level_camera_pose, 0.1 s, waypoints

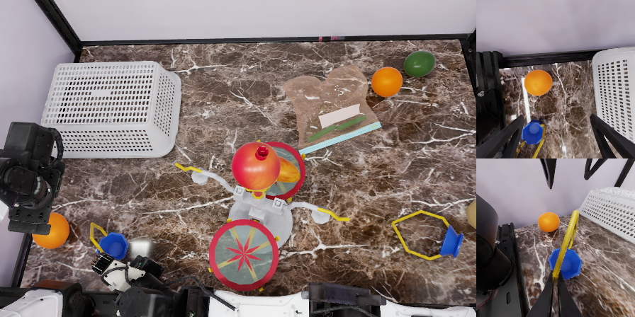R -316 784 113, -78 34 52, 55 -1 84, 6. L -448 692 231, -36 92 17, 12 -13 98, 94. Camera 850, -7 91 41, 100 7 0
R421696278422534552555499584006 L388673308464592517512487598094

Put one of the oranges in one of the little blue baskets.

R421696278421533551555500584000 L381686299471595491478502598095
